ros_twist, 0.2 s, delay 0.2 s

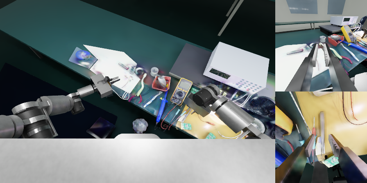R 374 -349 48, 0 0 -100, -69 -72 0, 28. L 554 131 161, 55 -80 -22, -82 -57 0, 12. Base. Camera 83 2 876, 47 0 -88, 0 -100 0

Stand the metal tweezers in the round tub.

right_twist: {linear: {x: 0.000, y: 0.000, z: -0.009}, angular: {x: 0.00, y: 0.00, z: 0.00}}
right_gripper: {position: 0.027}
left_twist: {linear: {x: 0.006, y: 0.001, z: -0.006}, angular: {x: -0.01, y: 0.00, z: 0.01}}
left_gripper: {position: 0.011}
cmd_vel: {linear: {x: 0.000, y: 0.000}, angular: {z: 0.00}}
